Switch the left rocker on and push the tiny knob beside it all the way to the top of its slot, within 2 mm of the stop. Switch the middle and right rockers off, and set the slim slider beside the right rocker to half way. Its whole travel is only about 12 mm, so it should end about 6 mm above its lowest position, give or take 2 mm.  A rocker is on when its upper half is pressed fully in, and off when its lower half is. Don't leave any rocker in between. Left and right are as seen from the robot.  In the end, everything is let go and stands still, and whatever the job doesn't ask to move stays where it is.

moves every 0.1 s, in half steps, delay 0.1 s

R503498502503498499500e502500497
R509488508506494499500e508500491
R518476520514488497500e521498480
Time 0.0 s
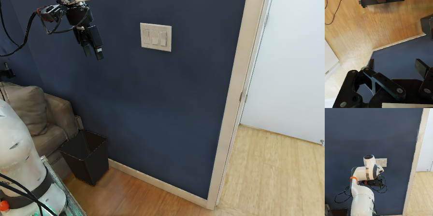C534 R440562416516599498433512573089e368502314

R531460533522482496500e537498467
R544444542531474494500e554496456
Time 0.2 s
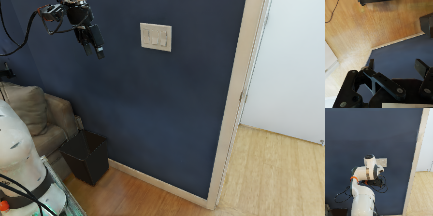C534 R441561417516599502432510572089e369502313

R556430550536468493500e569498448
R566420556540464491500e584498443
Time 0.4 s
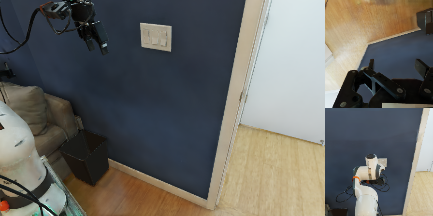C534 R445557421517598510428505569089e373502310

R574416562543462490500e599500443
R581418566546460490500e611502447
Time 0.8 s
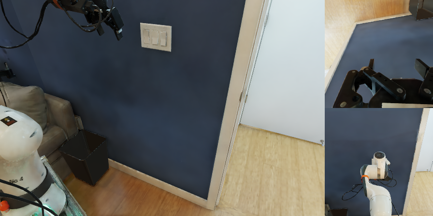C534 R456546430517592535417494555089e386502303

R600444577546462485500e636512471
R602460578543464486500e639516483
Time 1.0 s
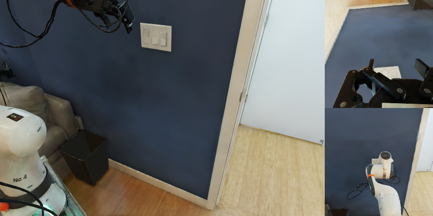C534 R464541435516586548412491547089e395502300

R603476579539468485500e641518494
R602494581536470483500e640522507
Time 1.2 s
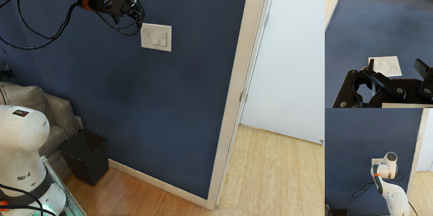C534 R471539441515579559408489538089e405503298

R598510583533472484500e635524519
R592524582528476483500e626524527
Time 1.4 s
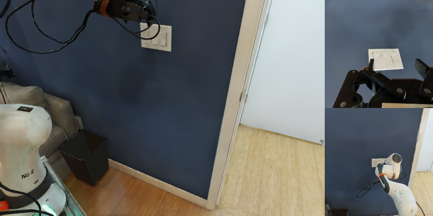C534 R479539446513573567406489531089e415505298

R583536578524478482500e616526535
R573544574521482480500e603524541
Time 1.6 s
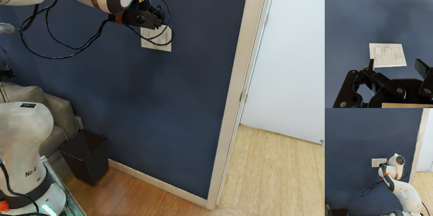C534 R486542452511568573404490524089e424507300

R565546568518484481500e592524543
R553546560514486483500e579522541
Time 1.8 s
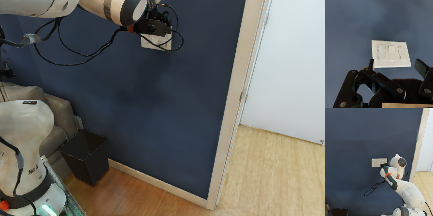C534 R491546457511563577402492520089e432508303

R546540550511488483500e564518538
R536528539507490486500e549516531
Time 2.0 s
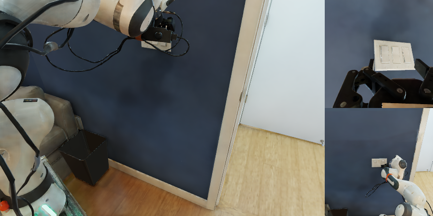C534 R494551461510561579402494517089e437510306

R527516528506494487500e533510522
R522502517504496491500e520506513
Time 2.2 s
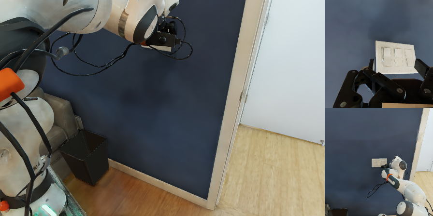C534 R496554464510559580401496515089e441511308

R517494511503498492500
R515492506503498492500
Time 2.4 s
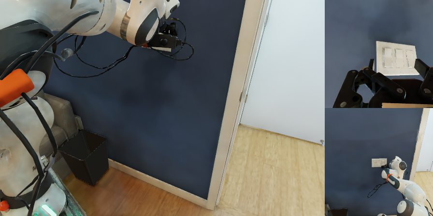C534 R496555465510559580401497514089e442511309

R514492505503498492500
R513492506502498494500
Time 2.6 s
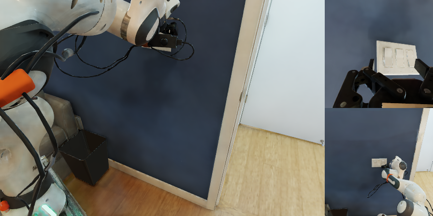C534 R496555465510558581401498514089e442511309

R513494506502498494500
R511494505
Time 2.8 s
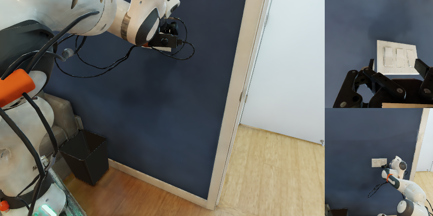C534 R497554465510558581401498514089e442511309

R507496504
R503498502
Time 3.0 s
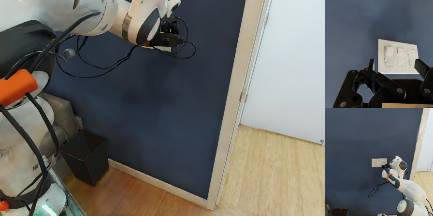C534 R498554465511558581401500513089e442511309

hold
hold
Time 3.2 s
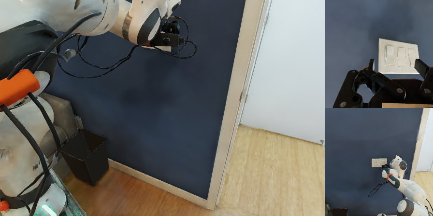C534 R498554466511558581401500513089e443511309

hold
hold
R497516515500500500460
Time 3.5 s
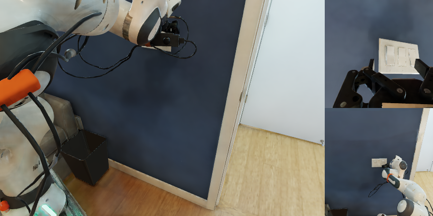C534 R498554466511557581401500513089e443511309

R494534530500500500460
R493552546500500500460
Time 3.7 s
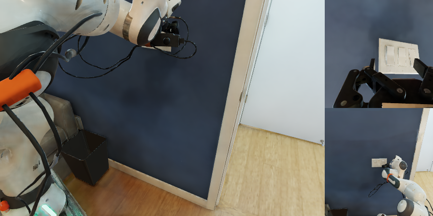C534 R498554466511557581401500513080e443512310

R493560553498500499460
R496546541498500499460
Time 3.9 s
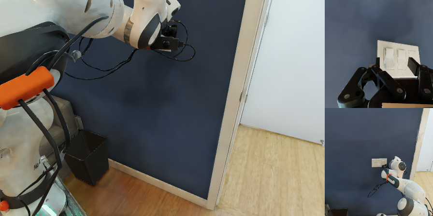C534 R497558470510557582401499512061e445512313

R501538534498500499460
R504530529498502499460
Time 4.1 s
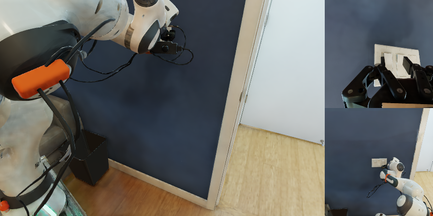C534 R496562474509557582401499511041e447512317

R507522522498502499465
R504520519498502499474
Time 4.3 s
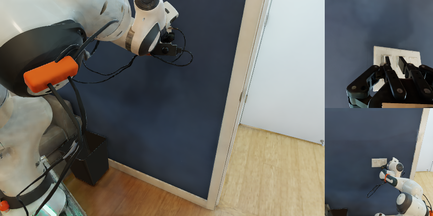C534 R496565476509557582401499511022e448512319

R505518518497502498484
R505514511497502498494
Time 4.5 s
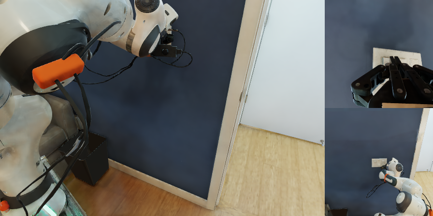C534 R496566477509557582401499511004e449512321

R507512512
R508508513
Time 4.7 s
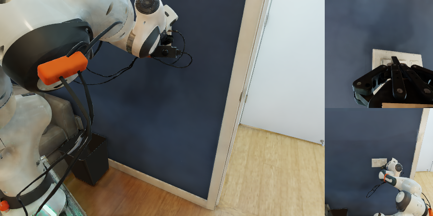C534 R496567478509557582401500511000e450512322

R509508511
R509506511
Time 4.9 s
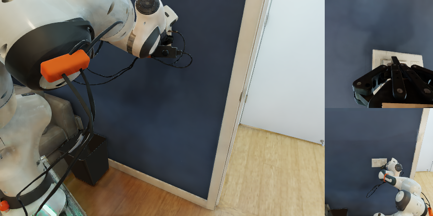C534 R496568479509557582401500511000e450512323

R509504508
R510504507
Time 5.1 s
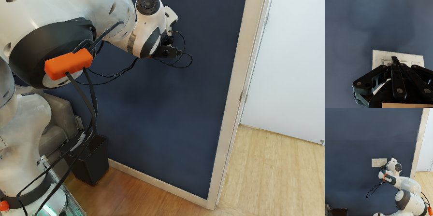C534 R496568480509557582401500511000e450512324

R508502506
R508502503
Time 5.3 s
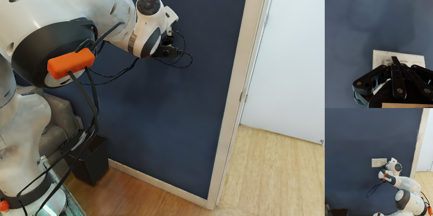C534 R497569481509557582401500511000e451512325

R508500503
R508500503
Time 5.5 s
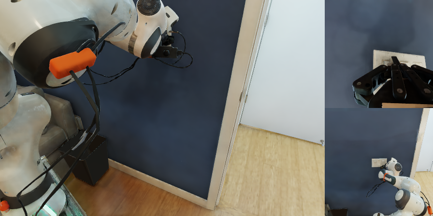C534 R497569481509557582401500511000e451512325

R507500504
R505502503
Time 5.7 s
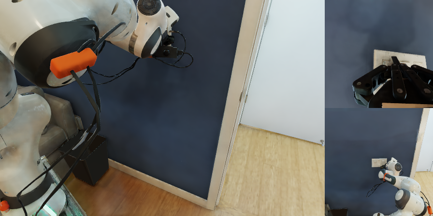C534 R497569481509557582401500511000e451512325

R505502503
R505500503
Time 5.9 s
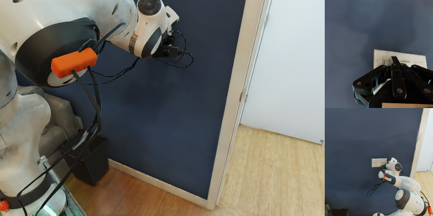C534 R497569481509557582401500511000e451512326

R507500504
R507500504
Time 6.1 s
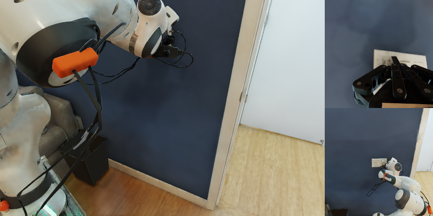C534 R497569482509557582401500511000e451512326

R506502502
R506502502
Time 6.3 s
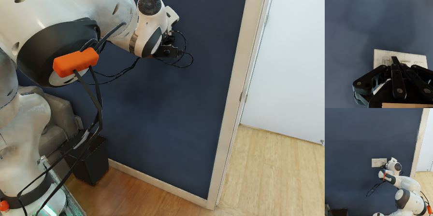C534 R497569482509557582401500511000e451512326

R506502502
R506502502
R506502502
R506502502
R506502502
R506502502
R503502492
R500504486
R505508479
R508512477
R507514476
R507516478
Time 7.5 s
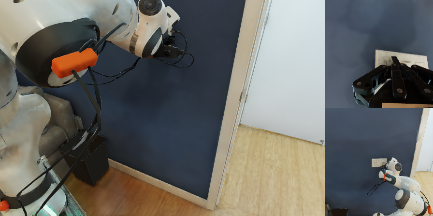C534 R498569481509557582401501511000e451512326

R508518481
R510518485
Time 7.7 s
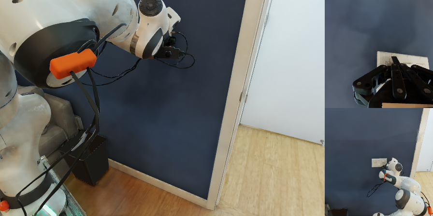C534 R499570480510557581401501511000e451512325

R506514487
R506510492
